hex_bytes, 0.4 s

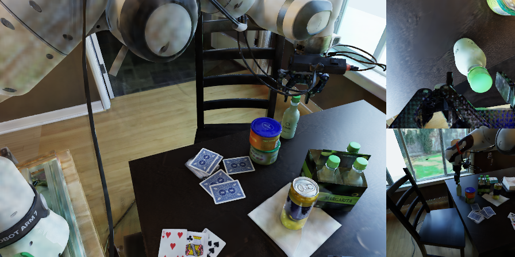R 304 479 675, -1 100 0, -98 -1 20, 58. Camera 623, -3 66 76, 100 4 0

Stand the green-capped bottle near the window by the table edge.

8028057E67FB80C7FF552
